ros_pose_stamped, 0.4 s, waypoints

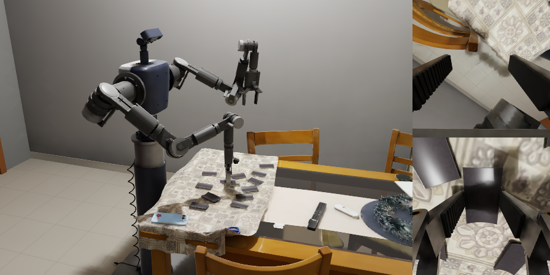R 461 -23 10, 0 1 -100, 35 -94 -1, 47. L 462 382 309, -5 -1 -100, -67 -74 4, 75. Camera 950 -1673 869, -32 88 -34, 94 35 0
right_pose: {position: {x: 0.4613, y: -0.0232, z: 0.0104}, orientation: {x: -0.984, y: -0.176, z: -0.003, w: 0.006}}
right_gripper: {position: 0.0470}
left_pose: {position: {x: 0.4617, y: 0.3819, z: 0.3087}, orientation: {x: 0.932, y: -0.360, z: -0.021, w: 0.015}}
left_gripper: {position: 0.0748}

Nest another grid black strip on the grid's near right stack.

right_pose: {position: {x: 0.4530, y: -0.0335, z: 0.0415}, orientation: {x: -0.984, y: -0.176, z: -0.004, w: 0.004}}
right_gripper: {position: 0.0435}
left_pose: {position: {x: 0.4616, y: 0.3821, z: 0.3087}, orientation: {x: 0.932, y: -0.361, z: -0.021, w: 0.015}}
